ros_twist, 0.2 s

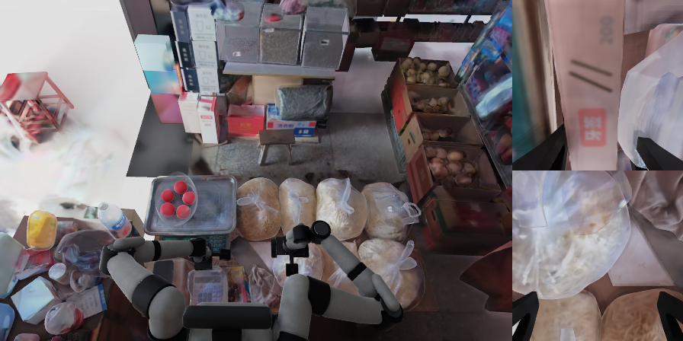R 307 -188 175, 2 -2 -100, -1 100 -2, 89. L 313 145 28, -2 0 -100, -100 -7 2, 44. Camera -122 -46 1345, 57 -1 -82, 1 -100 2

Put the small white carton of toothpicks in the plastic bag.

right_twist: {linear: {x: 0.000, y: 0.000, z: 0.000}, angular: {x: 0.00, y: 0.00, z: 0.00}}
right_gripper: {position: 0.089}
left_twist: {linear: {x: 0.002, y: 0.001, z: 0.000}, angular: {x: 0.00, y: -0.01, z: 0.00}}
left_gripper: {position: 0.046}
